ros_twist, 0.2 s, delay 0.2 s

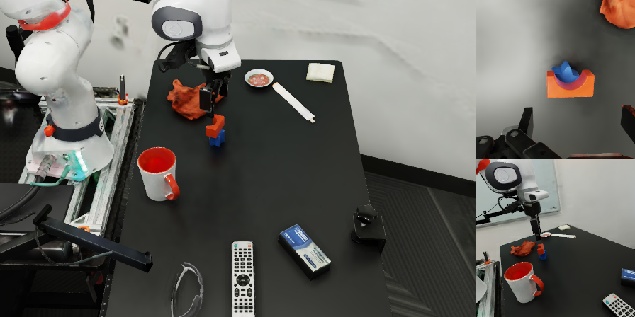R 344 79 127, 0 1 -100, 33 95 1, 88. Camera 432 -1052 1079, -2 70 -71, 100 3 0

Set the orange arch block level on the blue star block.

finished: true
